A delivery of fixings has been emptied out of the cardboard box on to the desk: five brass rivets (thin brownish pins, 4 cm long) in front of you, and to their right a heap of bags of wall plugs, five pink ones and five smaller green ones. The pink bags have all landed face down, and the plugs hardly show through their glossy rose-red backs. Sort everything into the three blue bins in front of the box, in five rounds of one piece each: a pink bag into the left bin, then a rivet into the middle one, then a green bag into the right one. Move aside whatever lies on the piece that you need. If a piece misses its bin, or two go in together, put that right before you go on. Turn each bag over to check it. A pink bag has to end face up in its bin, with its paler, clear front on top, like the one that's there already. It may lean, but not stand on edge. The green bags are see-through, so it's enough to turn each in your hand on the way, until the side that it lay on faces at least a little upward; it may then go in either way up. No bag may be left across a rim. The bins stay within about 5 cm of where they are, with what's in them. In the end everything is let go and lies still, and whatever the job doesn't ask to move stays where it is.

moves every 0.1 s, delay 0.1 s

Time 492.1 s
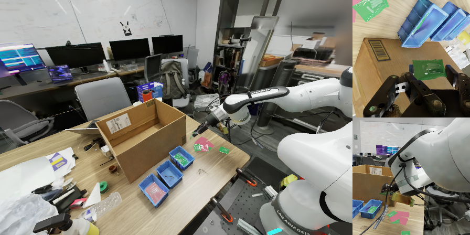C536 R515644394420558483492462408056e651558341

R494493497539490506490
R494495496538491504490
R498498498527493503490
R503501500517496501490
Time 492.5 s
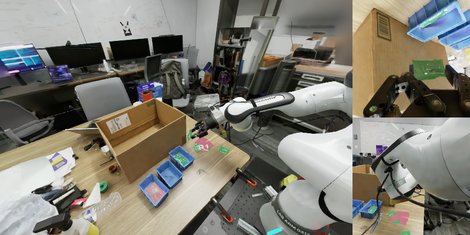C536 R512642391418557495501492400056e652558340

R507503505510498500490
R508504508507499499490
R509504508505499499490
R508504507505500499490
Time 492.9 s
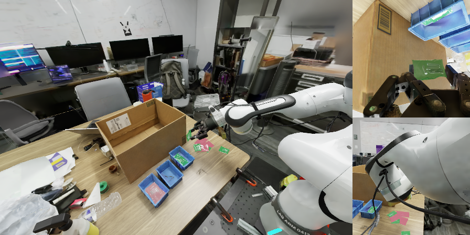C536 R512642391418557496503497400056e652558339

R507503507503500499490e499495499
R505503505
R502502503
R501501502
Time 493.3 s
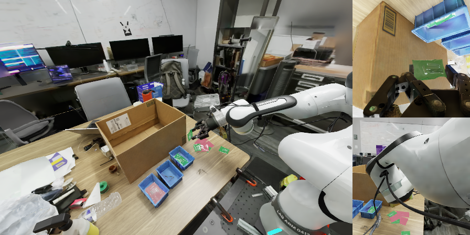C536 R514643392418557498503500400056e653558339

hold
hold
hold
R497499500
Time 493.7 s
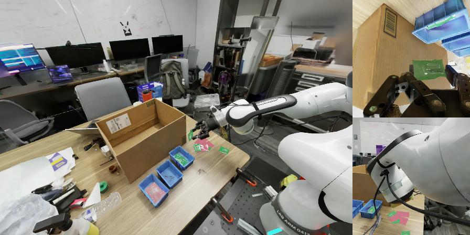C536 R514643393419558498502499400056e652557339

R497498500
R497498500
R498498500
hold
